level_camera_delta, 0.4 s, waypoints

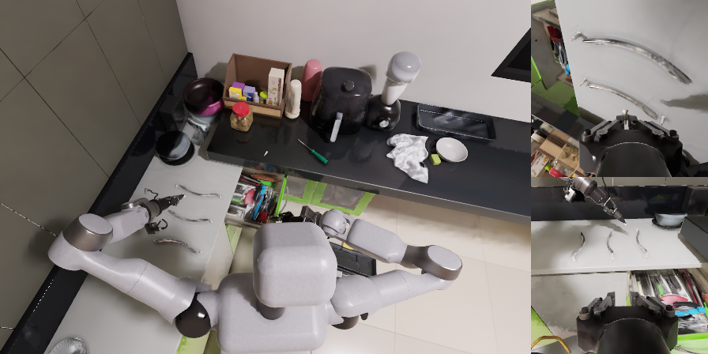R 29 1151 479, -79 56 23, 28 0 96, 23. L -358 1182 622, 36 66 66, -91 41 8, 6. Camera 1268, 1 85 52, 100 -2 0

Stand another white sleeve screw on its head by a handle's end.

R500500500500500500501 L407528461520535534494
